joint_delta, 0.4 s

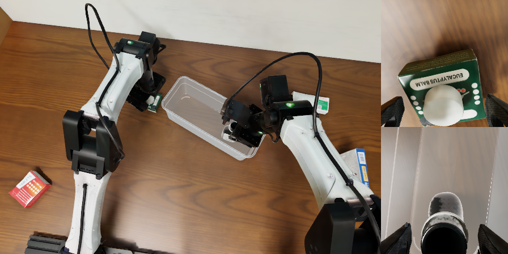R joints 13 115 86 -48 -22 -57, 404 -93 89, 10 40 -91, 95 -32 -3, 52. L joints -7 149 135 -78 1 -71, 492 192 38, -2 0 -100, 89 -45 -2, 66. Camera 156 13 777, 33 4 -94, 13 -99 1

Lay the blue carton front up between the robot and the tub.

R502495555445505505501 L500494546472499500499
